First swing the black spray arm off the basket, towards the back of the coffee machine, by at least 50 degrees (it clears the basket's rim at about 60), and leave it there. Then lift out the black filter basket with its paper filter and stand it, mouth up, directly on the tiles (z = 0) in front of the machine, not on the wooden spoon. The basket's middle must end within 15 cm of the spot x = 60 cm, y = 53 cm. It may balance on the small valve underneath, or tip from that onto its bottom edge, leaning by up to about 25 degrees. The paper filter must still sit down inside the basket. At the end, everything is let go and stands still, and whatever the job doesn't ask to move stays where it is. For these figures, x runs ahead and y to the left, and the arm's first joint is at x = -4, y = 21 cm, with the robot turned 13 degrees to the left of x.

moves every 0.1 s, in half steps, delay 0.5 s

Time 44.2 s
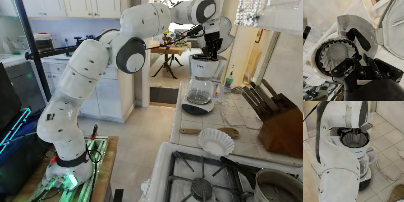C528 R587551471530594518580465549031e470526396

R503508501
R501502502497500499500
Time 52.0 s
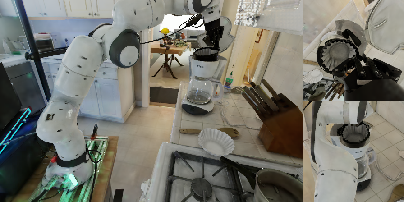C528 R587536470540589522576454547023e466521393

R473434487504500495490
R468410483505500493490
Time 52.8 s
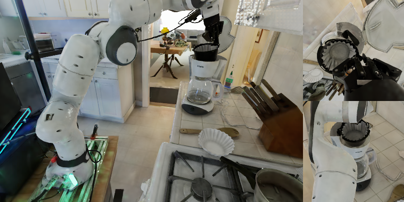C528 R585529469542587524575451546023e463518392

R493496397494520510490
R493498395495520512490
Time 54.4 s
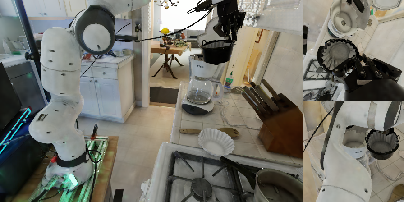C528 R585522424541591510587458524023e453509379

R501552493503510505490
R502566499503510505490
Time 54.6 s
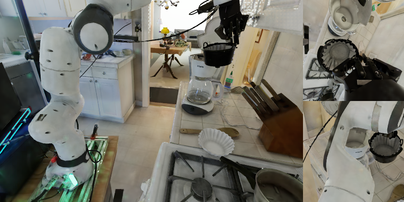C528 R586525420539592508589460521023e453508378

R501546502502510504490
R502550499503510505490
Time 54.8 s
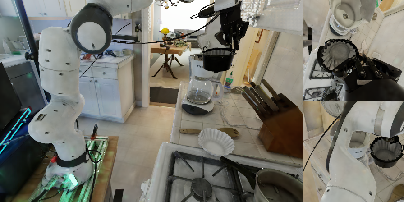C528 R585531417535593507591464518023e453508377

R504552500503510505490
R507564501503510505490
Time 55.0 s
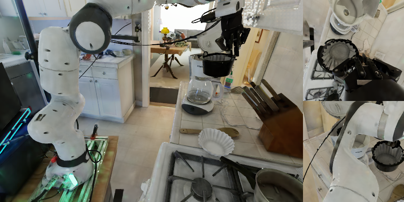C528 R586536415533594506593466517023e453508376

R508546503502508504490
R512552505502508504490
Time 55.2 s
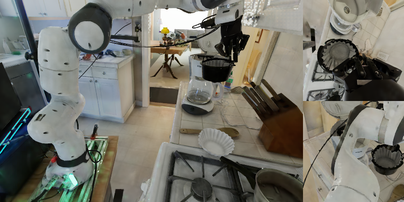C528 R586543415531595506594468515023e452508376

R514556506503508505490
R517568507503510505490
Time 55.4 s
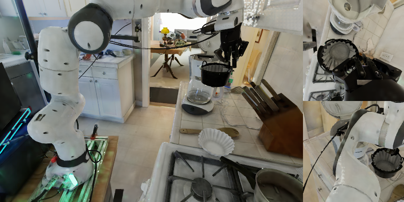C528 R586548414529595506595470513023e452508376

R518550509504508503490
R520554512505508504490
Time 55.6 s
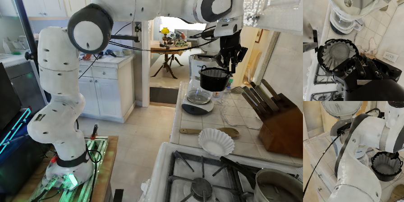C528 R586554413527596505595472511023e453508376

R520556512505508504490
R522566511503508505490
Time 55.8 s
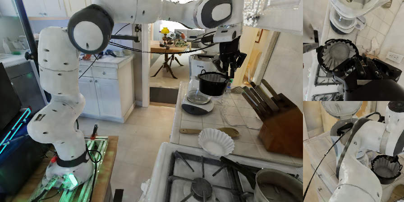C528 R586559413525597505596474509023e453508376

R521548514504506503490
R521554518
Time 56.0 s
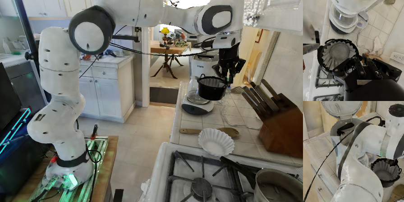C528 R586564412524597504597476508023e453508375

R520558521502504499490
R518564522
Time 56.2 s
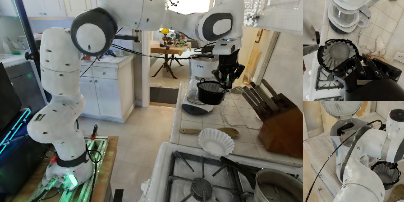C528 R586571412522598504597478506023e455509375

R517548520
R517542520
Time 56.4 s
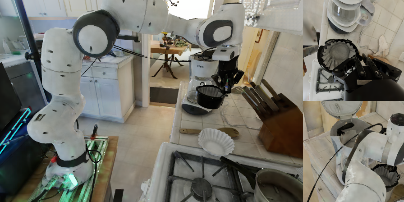C528 R586577412520598504598480504023e456510375

R519532519
R519526519
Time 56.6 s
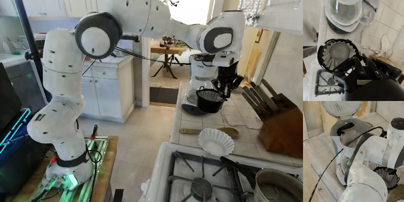C528 R587582412519598505598481503023e458511375

R519520519
R519514519
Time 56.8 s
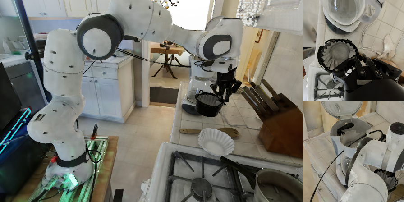C528 R587587412518598505598482503023e458511375

R521510518
R521506518
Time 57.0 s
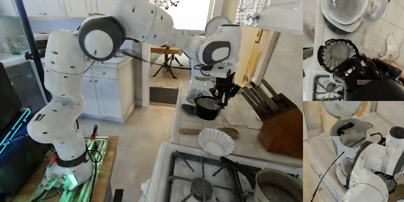C528 R587593413518598506598482502023e459512375

R523504517
R523504517
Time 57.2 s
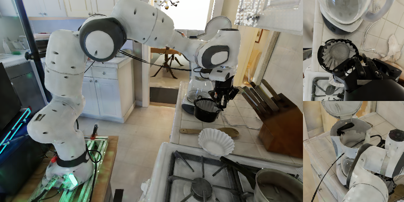C528 R586596413518598506598482502023e460512375

R523504517
R523498517495500496490
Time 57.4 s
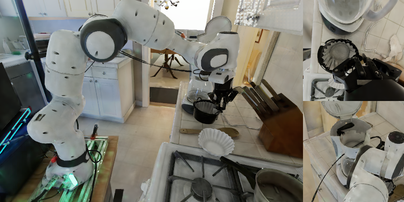C528 R586599414517598506598482502023e460513375

R522494516495500496490
R524488515495500496490
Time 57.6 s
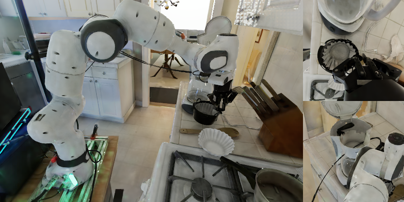C528 R586600414517598507598482501023e461513375

R524486515495500496490
R524484515495500496490
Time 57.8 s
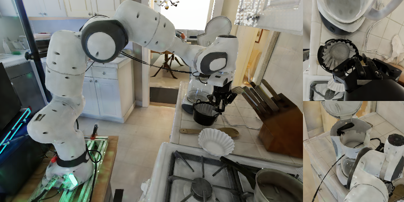C528 R586602414517598507598482501023e461513375

R524484515495500496490
R524484512495500496490
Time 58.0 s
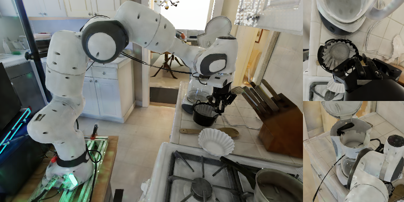C528 R586603414517598507598483501023e461513375

R521488509
R516494505
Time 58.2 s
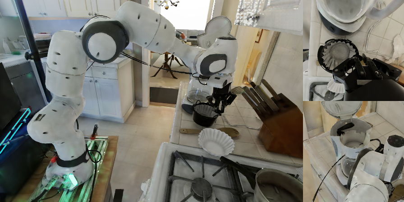C528 R586603414517598507599483501023e461513375

R509498500
R503502496
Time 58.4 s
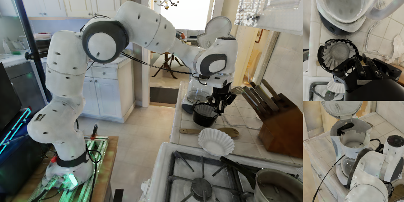C528 R586603415517598506598482501023e461513375

R498502496
R494500497
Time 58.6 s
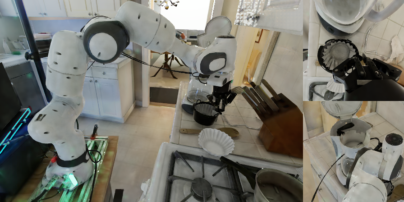C528 R587602416519598505598481502023e462513376

R493498499
R493496499
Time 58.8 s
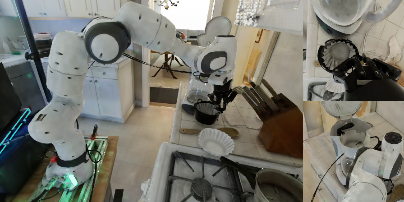C528 R589601416520598505598480502023e462514376

R496498500
R496498500
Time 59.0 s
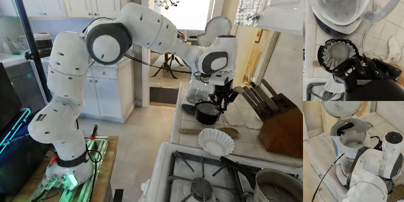C528 R590601416520598505598480501023e463515376

R496498500e493494508
R496498500
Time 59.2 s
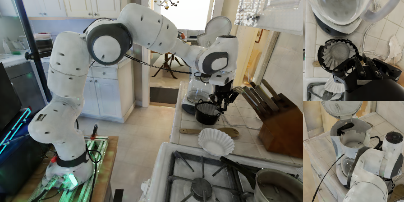C528 R590601416519598505598481501023e463515376

R496498502
R495496503
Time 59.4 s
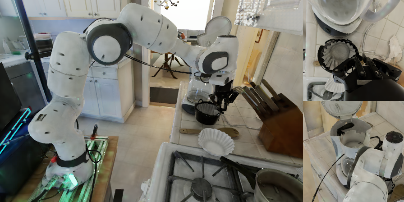C528 R589601416519598505598481501023e463515376

R496494502
R496496500
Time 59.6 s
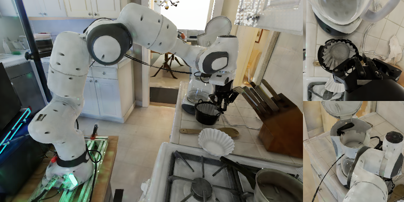C528 R589601416519598505598481501023e463515376

R496498500
R496500500
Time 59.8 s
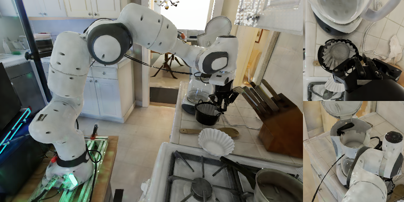C528 R589602416519598504598481502023e463515377

R496504500
R496508500
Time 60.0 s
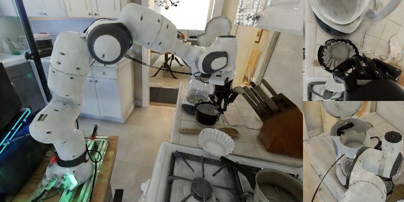C528 R589602416519598503598481502023e463515377

R496512500
R496516500
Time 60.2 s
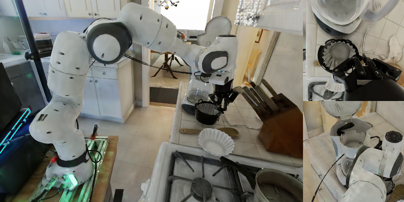C528 R589601416519598504598481501023e463515377

R497518499
R500520500
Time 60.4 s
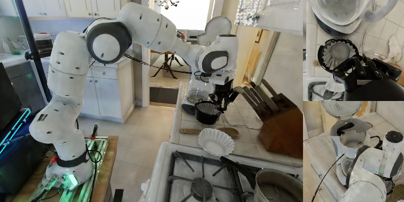C528 R589601416519598505598481501023e463514377

R503520501
R505520502
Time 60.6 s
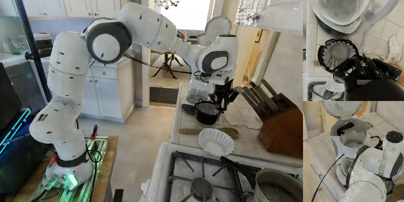C528 R589601416519598505598481501023e463514377

R508520503
R511522503
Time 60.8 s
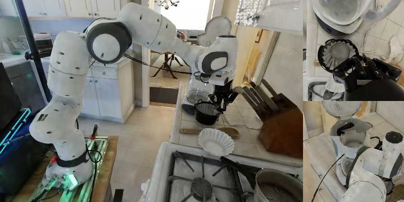C528 R589602416518598505598481501023e463514377

R511522503
R514524504502500495490
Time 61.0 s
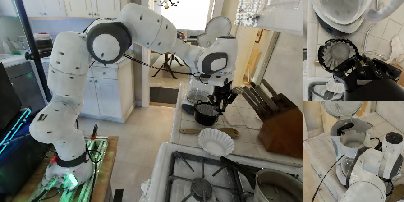C528 R588603416518598504598482502023e463514377

R514528504502500495490
R514528504502500495490
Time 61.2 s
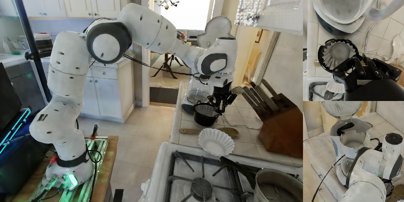C528 R587604416517598504599483502023e463514377

R500500500500500500490
hold
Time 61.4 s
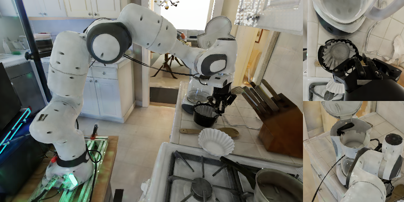C528 R587604415517598504599483502023e463514377

hold
hold
R500500500500500500514
R500500500500500500511
R500500500500500500511
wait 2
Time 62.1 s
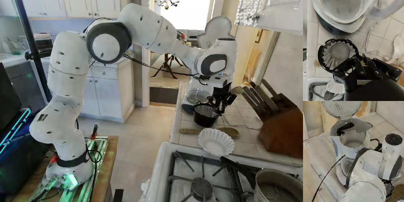C528 R587604415517598504599483502023e463514377

hold
hold
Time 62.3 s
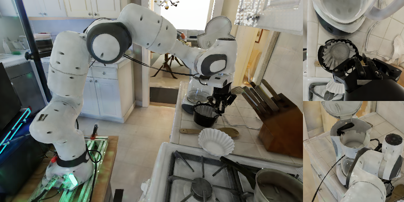C528 R587604415517598504599483502026e463514377

hold
hold
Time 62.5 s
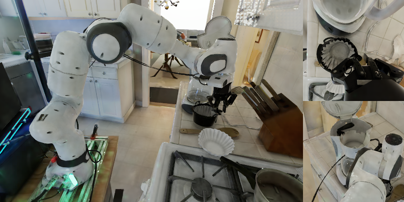C528 R587604415517598504599483502034e463514377

hold
hold
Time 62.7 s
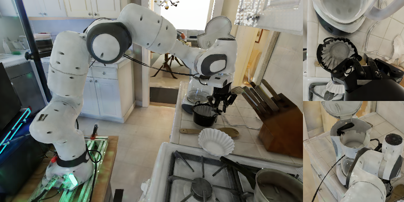C528 R587604415517598504599483502034e463514377

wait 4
R500488500
R500476500
R500464500
R503454501
R504428495
R505404493
R505384488
R506372486
